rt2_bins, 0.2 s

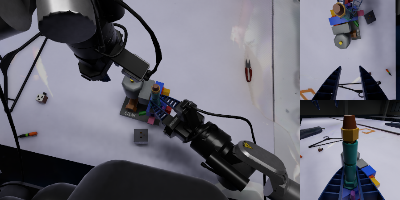R 357 14 189, 51 84 -18, 86 -51 1, 24. L 364 138 315, 13 -1 -99, -96 24 -13, 40. Camera 127 -17 776, 36 8 -93, 22 -98 0

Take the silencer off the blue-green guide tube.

0 128 128 128 128 128 128 255 127 105 135 128 132 128 154
